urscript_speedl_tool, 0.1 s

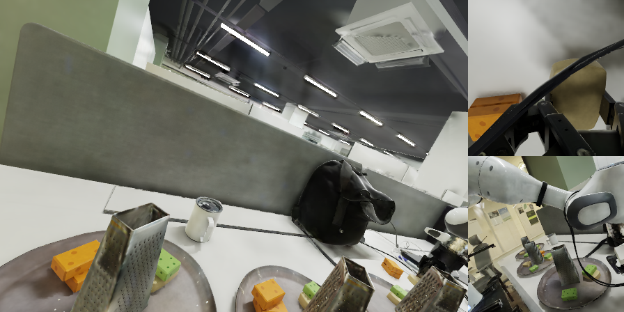R 870 294 606, -12 99 7, -40 2 -91, 50. Camera 346, 6 16 99, 93 -36 0

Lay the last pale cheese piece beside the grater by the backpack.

speedl(in_tool([0.003, -0.001, 0.010, 0.00, 0.00, 0.00]), a=5)
rq_move(226)
